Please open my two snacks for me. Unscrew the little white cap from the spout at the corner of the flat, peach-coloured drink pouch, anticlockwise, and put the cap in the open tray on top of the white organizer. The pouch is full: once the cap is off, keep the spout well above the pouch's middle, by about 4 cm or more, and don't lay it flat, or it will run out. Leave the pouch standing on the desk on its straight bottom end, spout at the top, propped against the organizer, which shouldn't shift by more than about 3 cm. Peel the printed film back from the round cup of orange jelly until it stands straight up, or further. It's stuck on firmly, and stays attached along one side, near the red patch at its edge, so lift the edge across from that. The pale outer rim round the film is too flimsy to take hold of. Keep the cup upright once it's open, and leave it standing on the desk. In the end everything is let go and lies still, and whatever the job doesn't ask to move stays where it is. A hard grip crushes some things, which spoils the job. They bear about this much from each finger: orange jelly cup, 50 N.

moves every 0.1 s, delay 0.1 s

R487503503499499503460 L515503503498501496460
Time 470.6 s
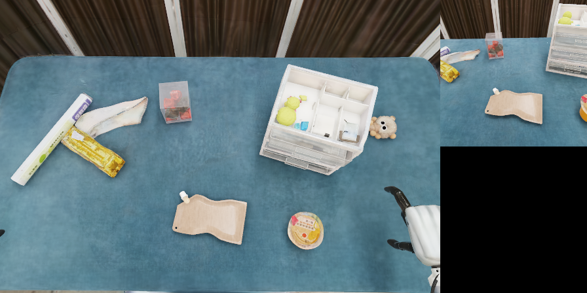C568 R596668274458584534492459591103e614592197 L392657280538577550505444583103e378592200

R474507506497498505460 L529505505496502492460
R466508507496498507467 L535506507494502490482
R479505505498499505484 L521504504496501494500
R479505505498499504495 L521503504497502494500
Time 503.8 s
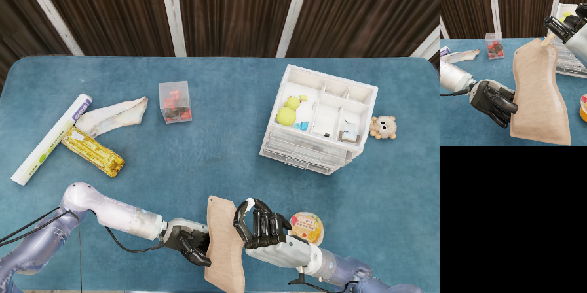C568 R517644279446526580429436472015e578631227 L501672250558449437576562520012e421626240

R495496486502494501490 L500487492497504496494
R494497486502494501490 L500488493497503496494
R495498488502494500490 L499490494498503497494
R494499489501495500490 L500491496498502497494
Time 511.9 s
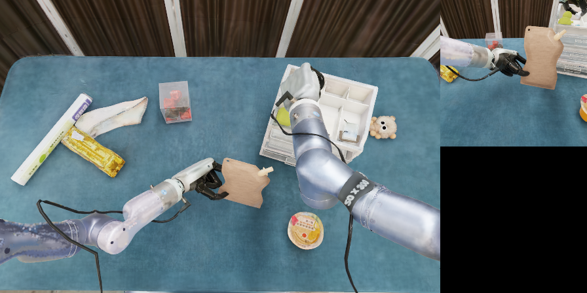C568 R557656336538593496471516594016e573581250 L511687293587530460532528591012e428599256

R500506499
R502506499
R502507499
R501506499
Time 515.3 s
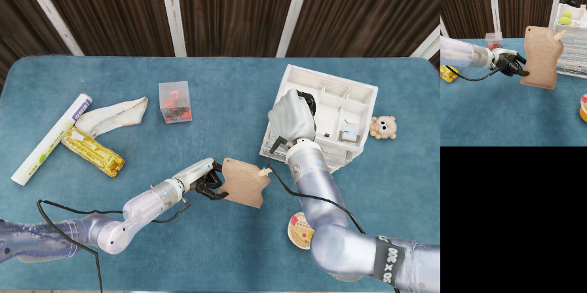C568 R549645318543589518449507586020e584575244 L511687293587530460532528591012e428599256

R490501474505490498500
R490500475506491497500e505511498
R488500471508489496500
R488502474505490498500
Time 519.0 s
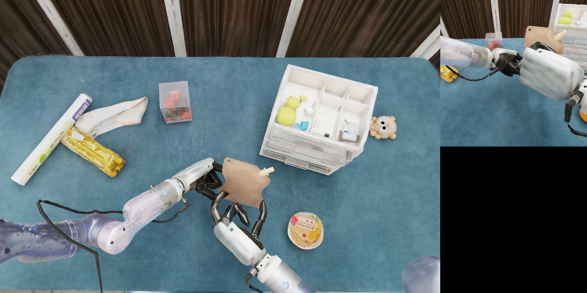C568 R517670285521559578404497527088e582615238 L511687293587530460532528591012e428599256

R503507511500500500507
R504509514
R503508513
R501504507
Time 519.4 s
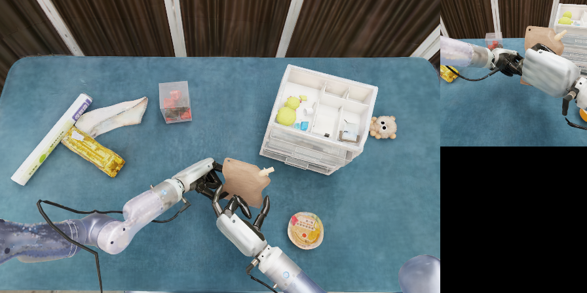C568 R518674289521559578404498528096e581615239 L511687293587530460532528591012e428599256

R500503506
R501503507
R501504507
R501503506
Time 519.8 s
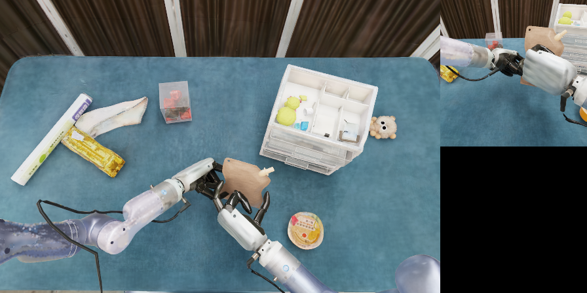C568 R519675292521559578404498528096e580616239 L511687293587530460532528591012e428599256

R501503505
R501503506
R500503505
R500501503
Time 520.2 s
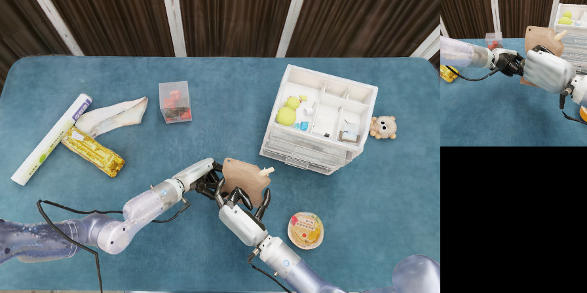C568 R519677294521559578404498528096e579617239 L511687293587530460532528591012e428599256

hold
hold
hold
R500499500501500500460
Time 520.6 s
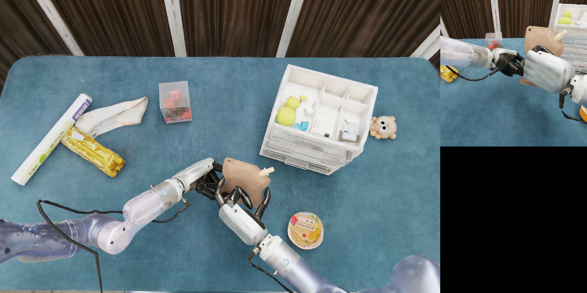C568 R519677295521559578404498528096e579617239 L511687293587530460532528591012e428599256

R500499500501500500460
R500500500500501500460
R500500500500501500460
R500500500500500500460
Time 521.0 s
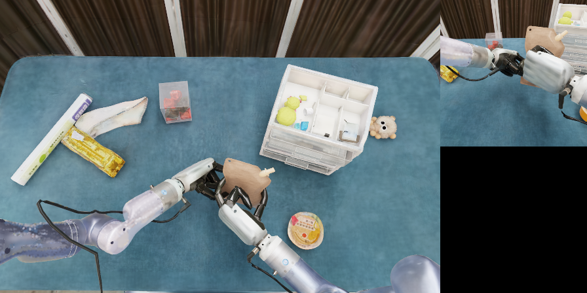C568 R519677295521558579404498528087e579617239 L511687293587530460532528591012e428599256

R500499500
R500499500
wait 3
L500500500500500500540
L500500500500500500540
L500500500500500500524
L500500500500500500506
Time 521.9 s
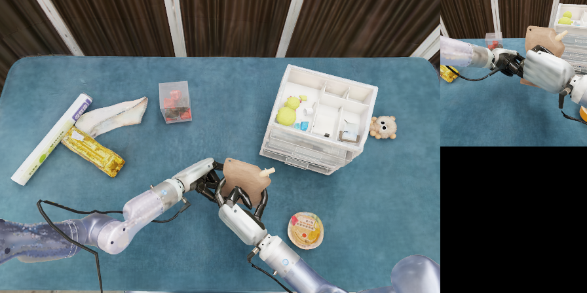C568 R519677295521558578404498528087e579617239 L511687293587530460532528591039e427599256

hold
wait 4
L486496506
L473491511
L467490515
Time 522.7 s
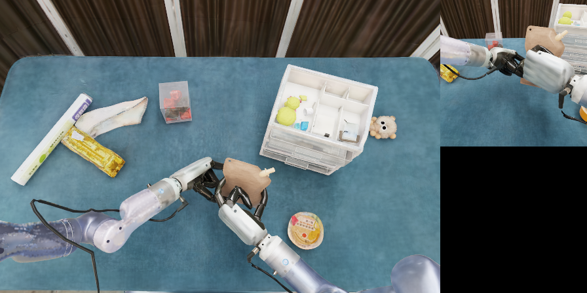C568 R519677295521558578404498528087e579617239 L508686295587529460532528590040e425598256

L468490508499500505500
L466490503497500509500
L472490502496500508500
R510503502500501500490 L475492497495500511500
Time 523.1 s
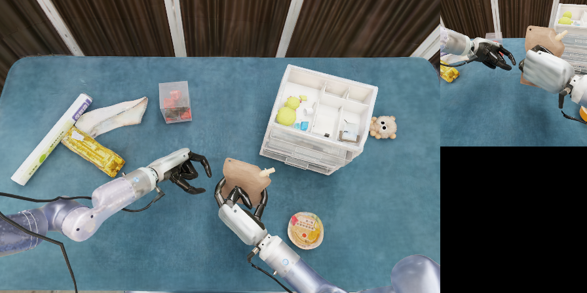C568 R519677295521558578404498528087e579617239 L495682298585534460529533590040e418589255

R520506504 L476492489493500515500
R527507505499502499490 L478490489492500516500
R527506505499503498490 L480491489492500516500
R526506505 L480493487492500516500
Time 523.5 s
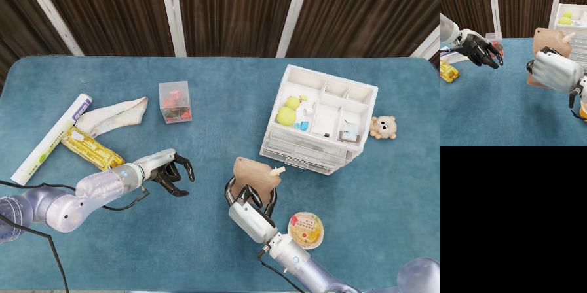C568 R526679296523559577404499529087e582616238 L485678294577546456521547586040e426571256

R526506505 L480493487492500516500
R526506505500502499490 L480494487492500516500
R526506505500503498490 L481495486492501516500
R526507504 L481498485491501516500
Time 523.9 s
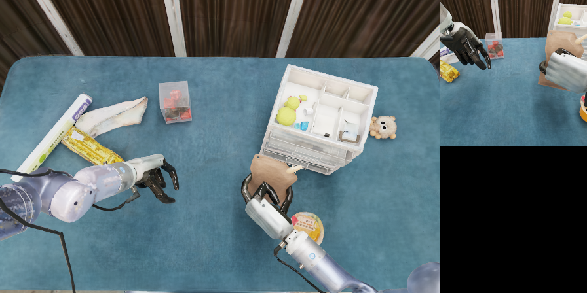C568 R536682298525559576405500531087e584616236 L477676289565557450508560580040e440559254

R526507504500502499490 L481499487492500516500
R524509506 L480501486492500516500
R522511508499501499490 L480502486492501516500
R515515511 L480504486492500516500
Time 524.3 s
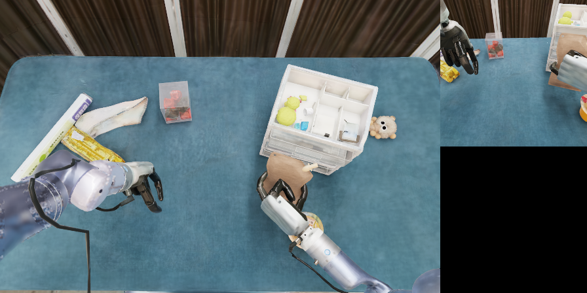C568 R546685300527560575406501533087e586618233 L469676283551564443494569572040e452555252

R509519513 L481505485491500516500
R504513507 L488503491494501509500
R501505501 L489503492496500508500
L487503492495500510500
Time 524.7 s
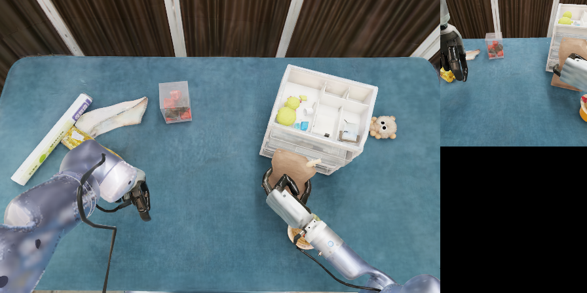C568 R549690304528560575406502533087e584622232 L463677279540567437481573565040e460558251

L487503490494501510500
L492502495497500506500
L493501496498500505500
L493501497498501506500
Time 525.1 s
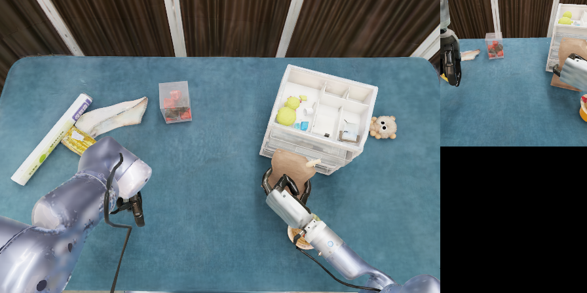C568 R549690304528560575406502533087e584622232 L459679276533567433473575561040e464561251

L492501496497501506500
L493501496497500505500
L493502496498500505500
L492502495498500505500
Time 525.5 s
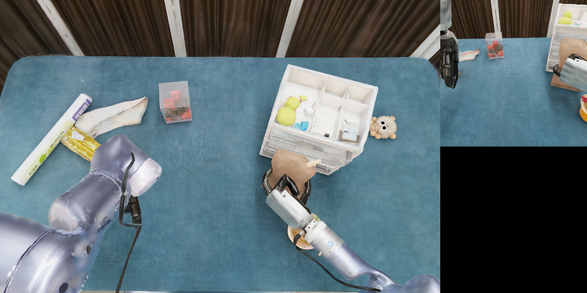C568 R550690304528560575406502533087e584622232 L457679274528567431468574558040e466563251

L494501497498501504500
L496500500
L498500500
hold
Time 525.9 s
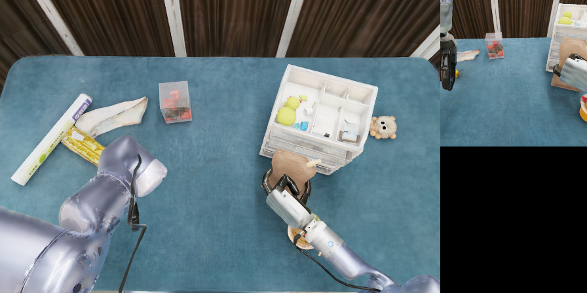C568 R550690304528560575406502533087e584622231 L455680273525566429465574557040e467565251

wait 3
R501503501
R501506502
R500506501
R499505500
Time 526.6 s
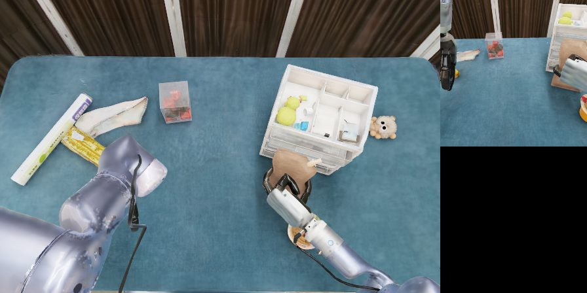C568 R550692304528560575406502534087e583624231 L455680273525566429465574557040e467565251

R499504499
R499504499
R499504499
R499504499
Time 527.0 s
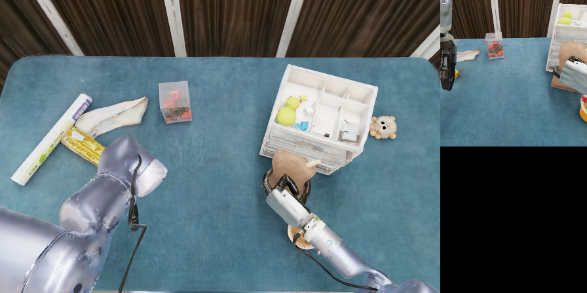C568 R550693304528560575406502534087e582626230 L455680273525566429465574557040e467565251

R499504499
R499504499
R499505499
R499506499
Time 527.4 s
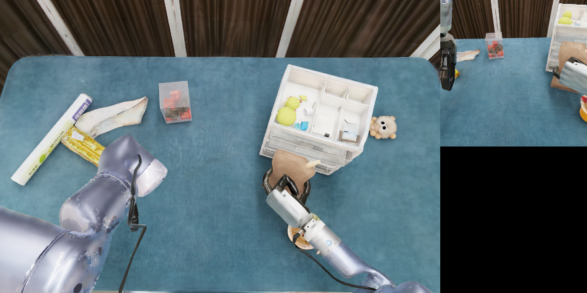C568 R550694305528559575406501534087e581627229 L455680273525566429465574557040e467565251

R500500500500500500490
R500500500
hold
hold
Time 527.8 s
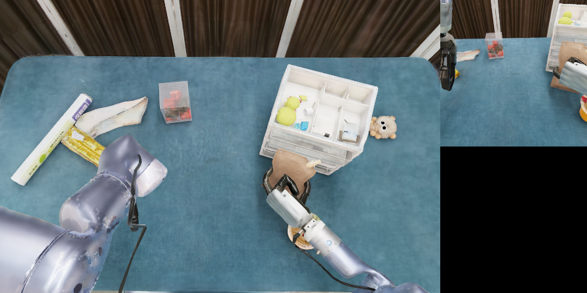C568 R550694305528559575406501534087e581628228 L455680273525566429465574557040e467565251

hold
R499501500500500500521
R499501500500500500521
R500501500500500500516
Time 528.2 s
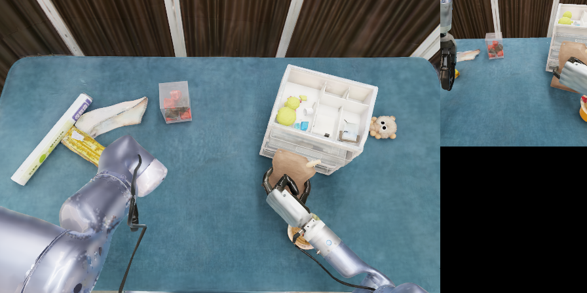C568 R550694305528559575406501534091e581628228 L455680273525566429465574557041e467565251

R500500500500500500506
hold
hold
hold
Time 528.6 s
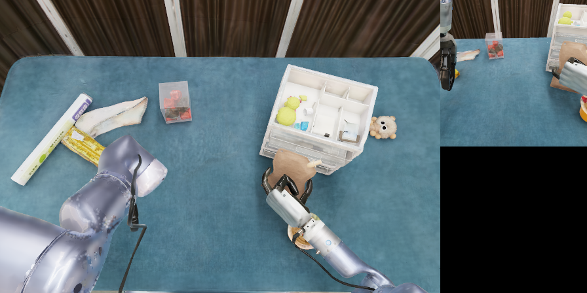C568 R550695305528559575406501534096e581627229 L455680273525566429465574557041e467565251

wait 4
R497491492
R494483483
R493474475499501504500
R494469470498503507500
R500477476496505512500
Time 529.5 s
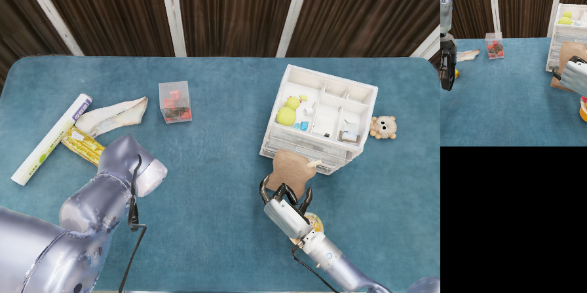C568 R547687296527560575406499535096e586621230 L455680273525566429465574557041e467565251

R506488484494507516500
R509494489495508516500
R508496491495508516500
R508497491495508516500
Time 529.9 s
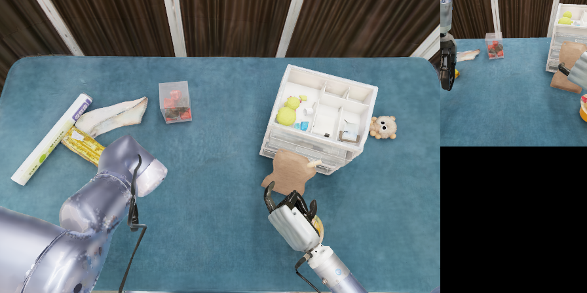C568 R549682290520570568412482544097e591619228 L455680273525566429465574557041e467565251

R508498491495508516500
R508498491495509516500
R508498491494509516500
R508498491494508517500
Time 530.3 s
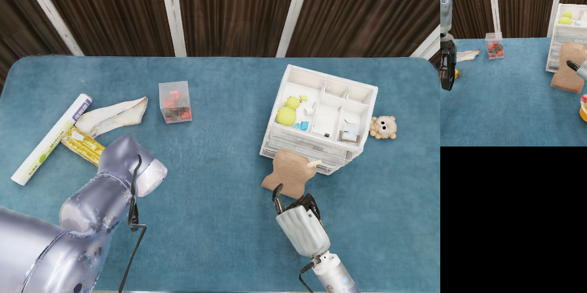C568 R551681286509579561424466555097e593621224 L455680273525566429465574557041e467565251

R510498492495508516500
R510498492495508516500
R509498491495508516500
R509497491495509516500
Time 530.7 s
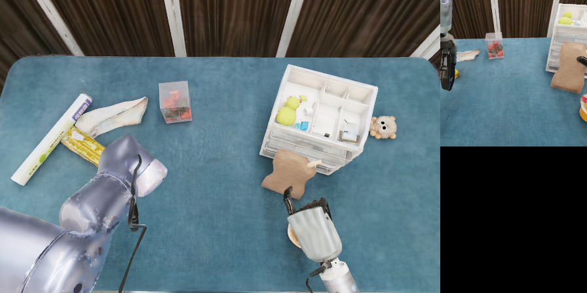C568 R554680282495584555440454565097e595622219 L455680273525566429465574557041e467565251

R509497491494509516500
R510498492494508516500
R510499492495508516500
R510500491495508515500
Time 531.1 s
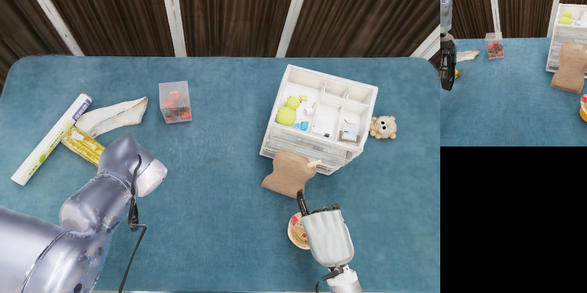C568 R557679279480585549460447575097e597622215 L455680273525566429465574557041e467565251

R509501491495508516500
R510502491495509516500
R510503491494509515500
R509504491494508516500
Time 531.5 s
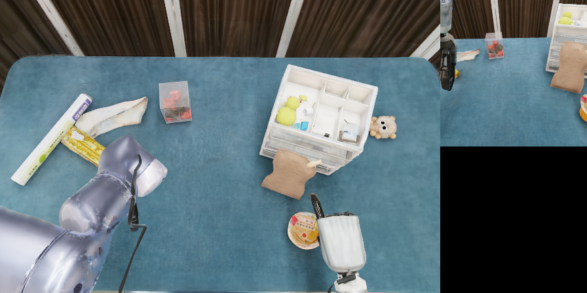C568 R560679275465582546482446582097e599623211 L455680273525566429465574557041e467565251

R510505492494508516500e506499484
R510506491494508515500
R509506491494508515500
R509507491494508516500
